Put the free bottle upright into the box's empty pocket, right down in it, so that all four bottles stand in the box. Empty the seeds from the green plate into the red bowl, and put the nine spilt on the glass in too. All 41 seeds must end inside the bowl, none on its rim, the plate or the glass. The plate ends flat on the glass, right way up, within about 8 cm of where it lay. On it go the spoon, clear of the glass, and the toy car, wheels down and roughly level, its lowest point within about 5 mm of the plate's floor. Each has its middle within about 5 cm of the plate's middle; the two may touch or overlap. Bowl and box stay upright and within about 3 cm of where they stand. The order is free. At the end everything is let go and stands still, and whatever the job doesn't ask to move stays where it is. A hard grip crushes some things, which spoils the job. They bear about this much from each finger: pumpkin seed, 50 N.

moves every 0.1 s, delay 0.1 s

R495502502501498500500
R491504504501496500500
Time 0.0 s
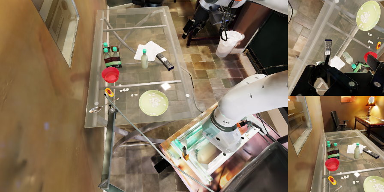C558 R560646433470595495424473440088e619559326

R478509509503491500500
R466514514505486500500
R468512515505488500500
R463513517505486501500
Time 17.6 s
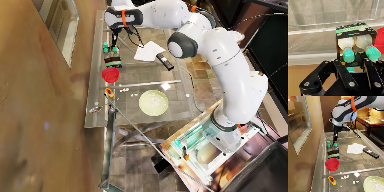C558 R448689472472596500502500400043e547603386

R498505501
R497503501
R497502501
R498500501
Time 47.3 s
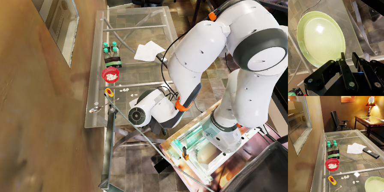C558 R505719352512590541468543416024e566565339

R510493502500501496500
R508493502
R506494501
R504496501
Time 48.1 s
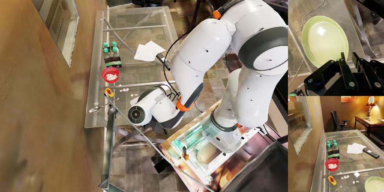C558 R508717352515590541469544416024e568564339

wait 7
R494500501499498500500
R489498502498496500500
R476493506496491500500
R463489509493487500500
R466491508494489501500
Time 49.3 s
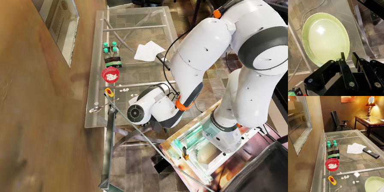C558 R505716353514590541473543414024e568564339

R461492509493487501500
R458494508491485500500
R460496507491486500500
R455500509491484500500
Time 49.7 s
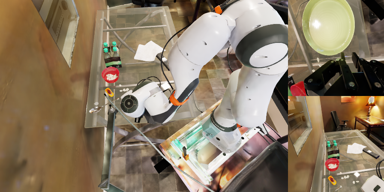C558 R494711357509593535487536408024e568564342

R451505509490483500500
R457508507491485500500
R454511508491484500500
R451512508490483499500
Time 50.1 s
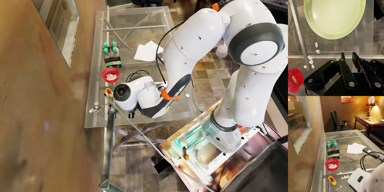C558 R483710360505596528502528404024e565566345

R456511506491485500500
R452511508491484500500
R449511509491483500500
R455511508492485500500
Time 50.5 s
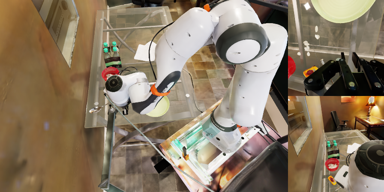C558 R474710363503598522516521403024e561569348

R452511509491484500500
R450512510490483500500
R456512509492485499500
R454514511492485499500
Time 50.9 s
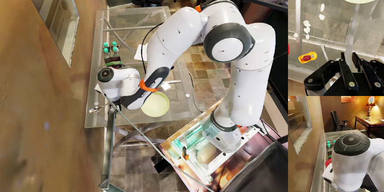C558 R462710365499599513531513406024e555574353

R454516510492486498500
R456516509492487498500
R459519509493489498500
R465520508495491499500
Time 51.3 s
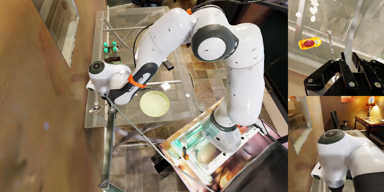C558 R450712368499600505546505411024e549581359

R470521506496493499500
R475519505497495499500
R479517504497496499500
R482515504498497499500
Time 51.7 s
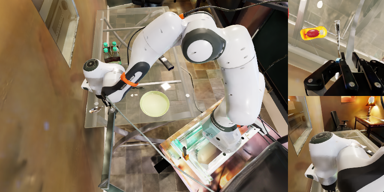C558 R443715370499600502551502414024e545586362

R484514504498497499500
R485514504498497499500
R486514504498497499500
R487513504498498499500
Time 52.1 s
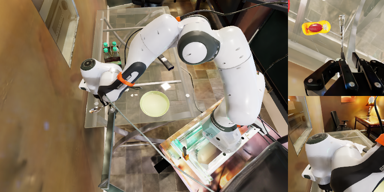C558 R440716371499600500554501416024e543589363

R490512503
R493511502
R495510501
R496510501
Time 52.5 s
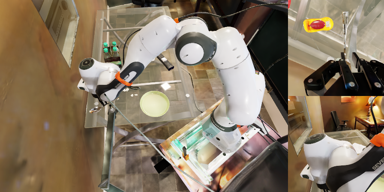C558 R438717371499600499555500416024e541592364

R497509501
R497506501
R498503501
hold
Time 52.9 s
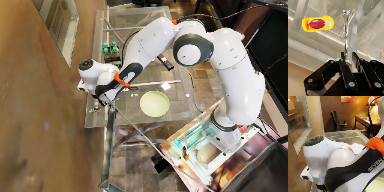C558 R438719371500600498555499416024e540593365

hold
hold
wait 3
R502499501
R502499501
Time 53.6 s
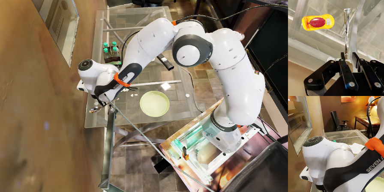C558 R437719371500600498555499417024e540594365

R502499501
R502499501
R502503502
R503506503501499500500
R503510503
R503514503
R502517501
R501519501
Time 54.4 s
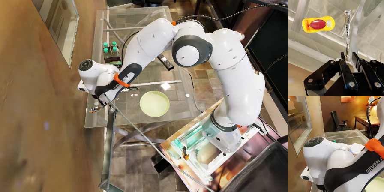C558 R438721372501600499555499417024e540594365

R499518500
R497516500
R495512501
R494509501
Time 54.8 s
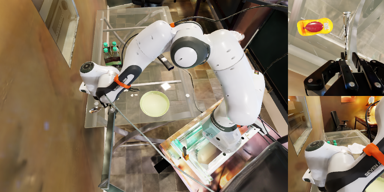C558 R439724372502600498555498417024e539596365

R494507502501498503476
R494506502501498503476
R494506502501499503478
R495505501501499502488
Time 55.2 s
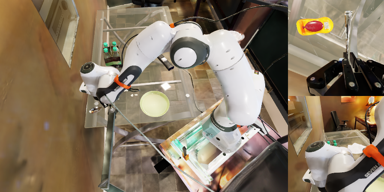C558 R439725372501600499556498417009e539596365

R497505501500499501495
R499505500500500500495
R500505500500500500495
R500505500
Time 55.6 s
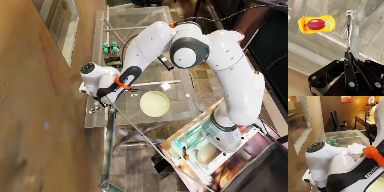C558 R438725372500600499556500417005e539596365

R500505500
R500505499
R500505499
R500502499
R500500499
R501493499
R501487499
R501477499
R501467499
R501467499
R503470498
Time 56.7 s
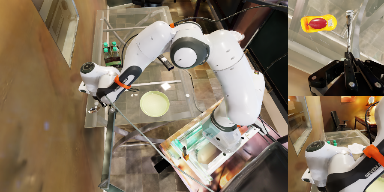C558 R437723373499600500557501418005e539596365

R506477497
R508482496498501497495
R508484496498501497495
R507485496
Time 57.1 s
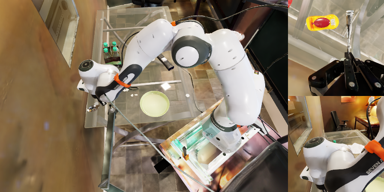C558 R437720373499600501556501417005e540594364

R505488497
R504493499
R504499500
R503503500
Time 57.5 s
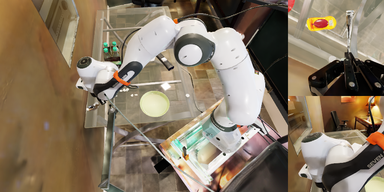C558 R437716372500600499556499417005e541592364

R502504499
R500503499
R498501499
R497500500
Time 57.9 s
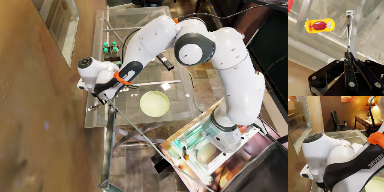C558 R439717372501600499556499417005e541592364

R497500500
R497500500
R497500500
R497500500
R498500500
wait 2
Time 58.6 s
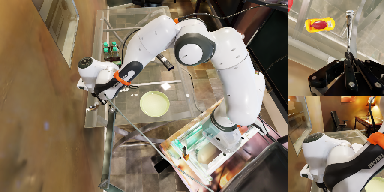C558 R438716372500600499556499417005e541592364

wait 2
R506499500500502500495
R512498500500504499495
R527495500500510498495
R540490500501515498495
R543488501501515498495
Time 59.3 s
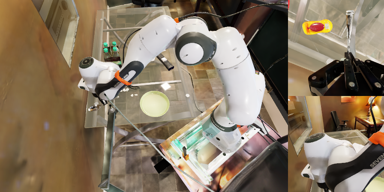C558 R442717371501600498551497414005e543589364

R549486501502517497495
R553485501502519497495
R555486501502520497495
R557488501502520497495
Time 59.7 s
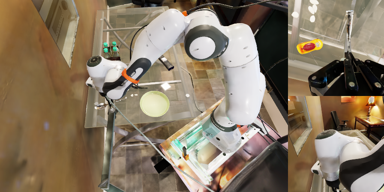C558 R452714371503600497538496408005e549583363

R558489501502521497495
R554490500502520497495
R553491500502520497495
R553492499502521497495
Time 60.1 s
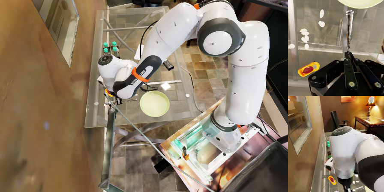C558 R467713371506600497520496402005e556575360

R549493500502520498495
R550494500502520498495
R551494500502521498495
R547494500502520498495
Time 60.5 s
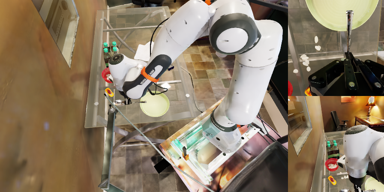C558 R483712370509599495498496400005e564569356

R548493499502520498495
R548493499502521497495
R545493499502519498495
R546496500502518498495
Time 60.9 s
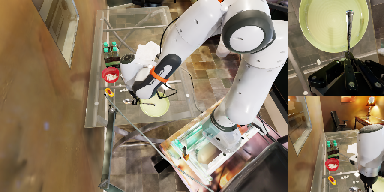C558 R497712370512599494478496402005e570565353

R547499500502518498495
R544501500502517498495
R542508500502514499495
R539514499502511499495
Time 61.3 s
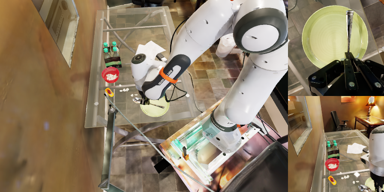C558 R510714370513599492463498407005e575562351

R531515499502508500495
R521516500502505500495
R510516501502504500495
R503514502
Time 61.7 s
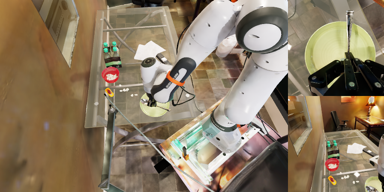C558 R519719369513599492457498410005e576562351

R499514502
R497511503
R497508503
R496505503501499499519
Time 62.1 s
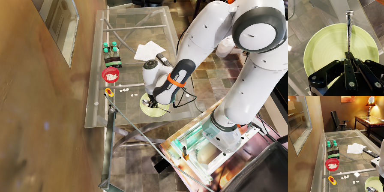C558 R519722369512599492456498410005e575563352

R497505503501499499519
R497505503501499499518
R497505503501499499510
R496503503
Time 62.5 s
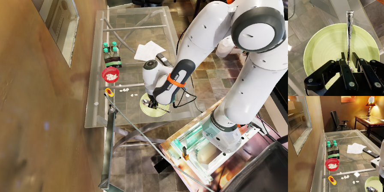C558 R519722369512599492456499410024e574563353

R495502502
R495501502
R497500501
hold
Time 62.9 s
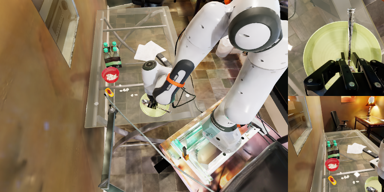C558 R518723370513599493457499410024e573564353

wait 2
R501494499
R501489499
R502479499
R502469499
R503471498
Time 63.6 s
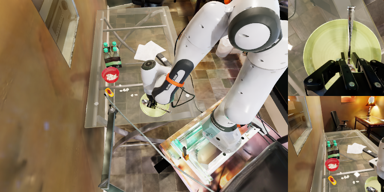C558 R517721370513599494457500410024e574563353

R503477497
R504484495
R505491493
R506493492
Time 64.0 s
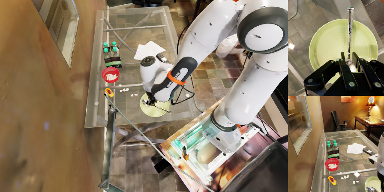C558 R517717372513599495456501410024e577561350

R506494492
R506494494
R505495497
R504497499
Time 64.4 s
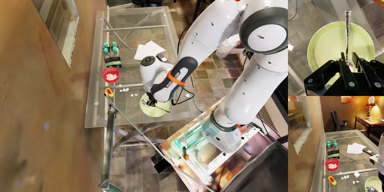C558 R518716369513599493456499410024e578561349

R503498501
hold
hold
R499501501
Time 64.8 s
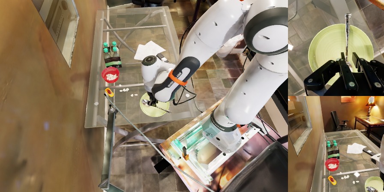C558 R519715369513599493457499410024e580560348

R499502501
R499502500
R499502500
R499502500
R499502500
R499502500
R499502500
R493500502500501500500
R487499504500502500500
R473495509501504501500
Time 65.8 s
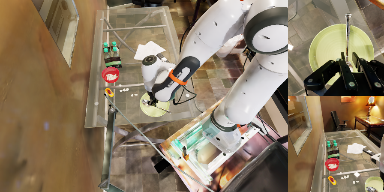C558 R518715370513599493457499410024e580561348

R461493514501506501500
R461493514501507501500
R457495515501508501523
R455497516502508501523
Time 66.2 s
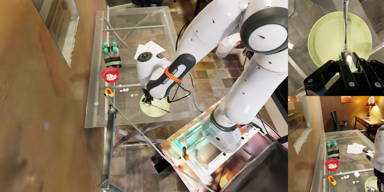C558 R508712373509599494452499412025e577562350

R451498517502509500521
R462500513502507499512
R461502514502507499500
R459504516503507500500
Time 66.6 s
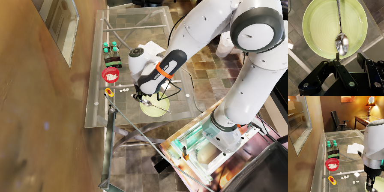C558 R498710376507600493447498415047e573564353

R454504519503508500500
R464504516503506499500
R462506518503507499500
R460506519503508499500
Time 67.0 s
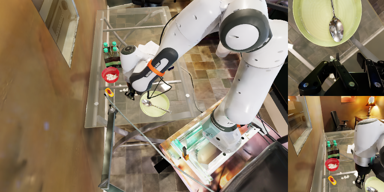C558 R486710380504600494441497419047e567567356

R454506521504509500500
R463507518504506499500
R462508518504506499500
R460508519504507499500
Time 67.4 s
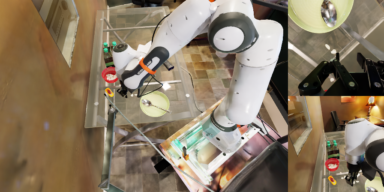C558 R475710384501600495436497423047e562571359

R454507522504509499500
R463507519504507499500
R462511520504507499500
R460514520504506499500
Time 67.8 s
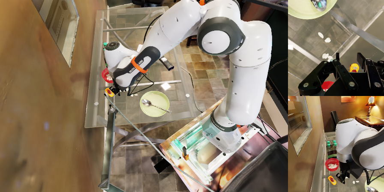C558 R465710387499600495431496428047e556575361

R458515521505507499500
R465514518505505498500
R469516517504504498500
R473517515504503498500
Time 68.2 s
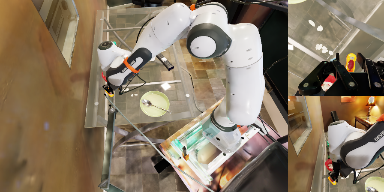C558 R454713391498600496427496431047e550582363

R476517515504503498500
R479516514504502497500
R482515512504502497500
R485513511504502497500
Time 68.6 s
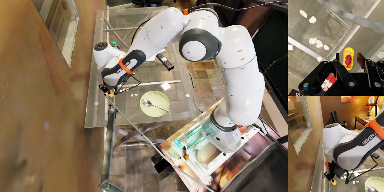C558 R449715393497600496426495432047e546586365

R487512511504502498500
R488511511505502498500
R489510510505502497500
R489510510505501497500
